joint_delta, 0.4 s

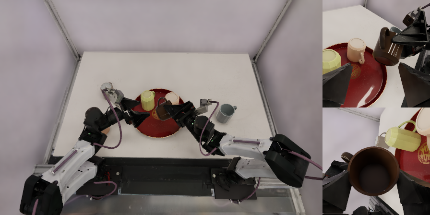R joints 55 70 22 42 23 72, 245 -13 189, 83 54 -10, 11 -34 -93, 77. L joints -20 45 17 34 35 -21, 232 109 224, 56 -83 2, -79 -53 30, 87. Camera -181 16 939, 50 1 -86, 2 -100 0

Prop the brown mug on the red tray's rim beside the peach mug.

R496461504500518609472 L483614474740571444500
